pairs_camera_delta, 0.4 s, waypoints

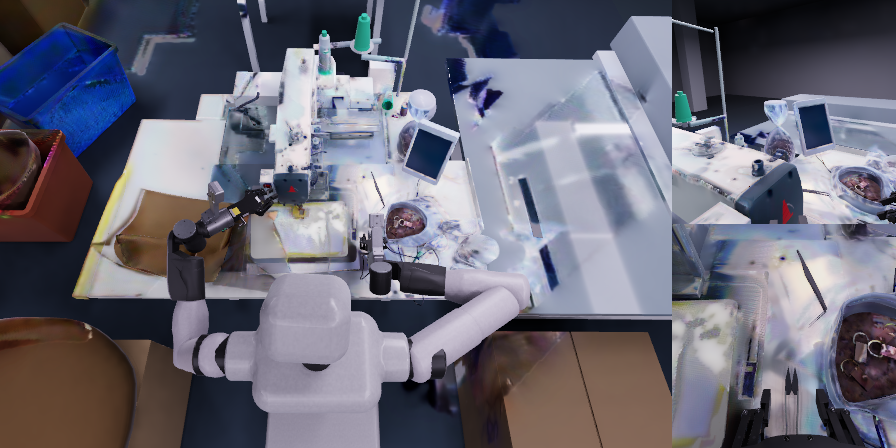R 121 45 1253, -1 -38 92, 100 1 1, 43. L -194 -90 1119, 81 -47 36, 58 73 -36, 19. Camera 1208, 1 -45 -89

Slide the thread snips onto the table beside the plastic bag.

R: position x=+2 y=-5 z=-7 rotation rx=+0.2 ry=-0.1 rz=+0.3 grip=+3 | L: position x=+8 y=+6 z=-9 rotation rx=+0.1 ry=+0.8 rz=+0.1 grip=+1
